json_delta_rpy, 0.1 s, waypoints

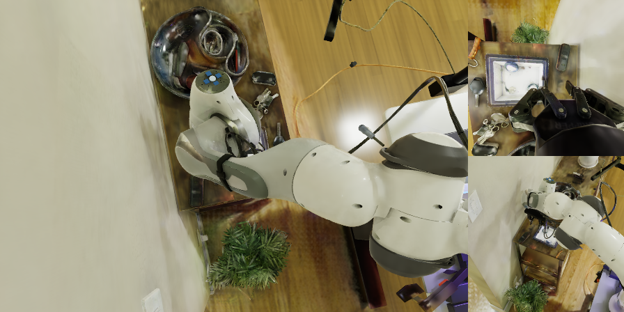R 613 -297 69, 15 26 -95, 99 -2 15, 50. Camera 578 -98 1228, -4 -16 -99, -98 20 0

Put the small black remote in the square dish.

{"arm": {"position": {"x": 32.0, "y": 36.7, "z": -4.5}, "rotation": {"roll": 2.7, "pitch": 2.5, "yaw": -9.1}}}
